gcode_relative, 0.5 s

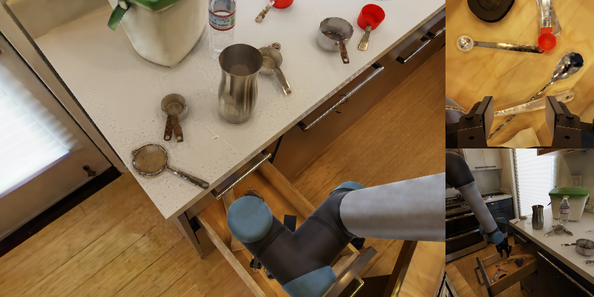R 514 112 -208, -12 -17 -98, -62 78 -6, 44. Camera 488 268 552, 35 -29 -89, -64 -77 0

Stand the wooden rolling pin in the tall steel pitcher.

G91 G1 X-0.3 Y0.2 Z-0.3 A0.0 B0.1 C0.4 S44.3
